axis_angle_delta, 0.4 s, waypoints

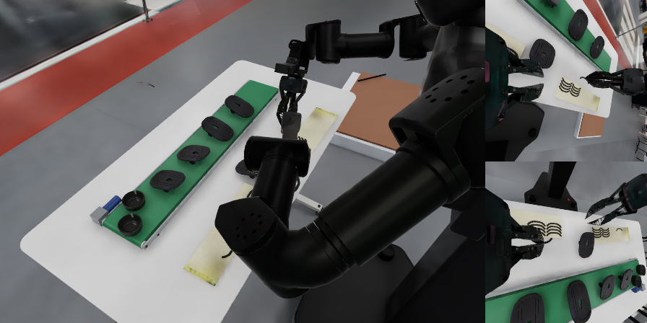R 405 -213 70, -5 47 -88, 99 -7 -9, 4. L 328 -26 67, 23 -61 -76, -94 -34 -2, 19. Camera 113 645 799, 33 -62 -72, -88 -47 0

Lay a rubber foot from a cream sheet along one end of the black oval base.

right position: 4.5 9.1 -0.5; rotation: 0.02 1.00 0.08 3.1; gripper: 0.1
left position: 0.6 16.4 -0.4; rotation: 0.50 0.13 -0.86 6.9; gripper: 1.9
